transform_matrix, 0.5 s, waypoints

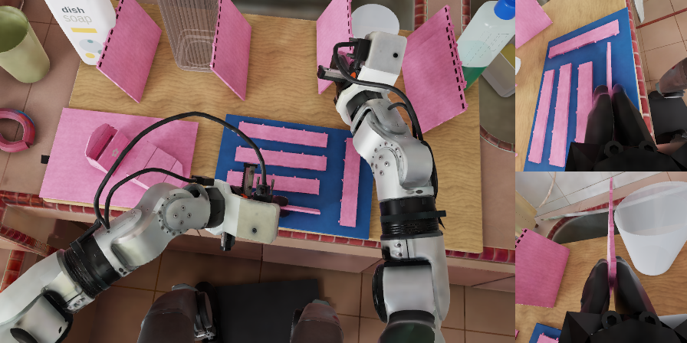R 455 -197 92, 90 7 -42, -9 -93 -35, 3. L 264 -91 33, 13 -77 -62, -88 20 -43, 2. Camera 91 -47 698, 32 -3 -95, -9 -100 0
right matrix: 0.420 -0.093 0.903 0.455 -0.351 -0.934 0.068 -0.197 0.837 -0.346 -0.425 0.092; gripper: 0.003
left matrix: -0.456 -0.881 0.126 0.264 -0.604 0.202 -0.771 -0.091 0.654 -0.427 -0.625 0.033; gripper: 0.002

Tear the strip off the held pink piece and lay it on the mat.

right matrix: 0.419 -0.072 0.905 0.460 -0.321 -0.944 0.074 -0.198 0.850 -0.321 -0.418 0.076; gripper: 0.000
left matrix: -0.461 -0.878 0.128 0.264 -0.604 0.205 -0.770 -0.091 0.650 -0.432 -0.625 0.034; gripper: 0.000
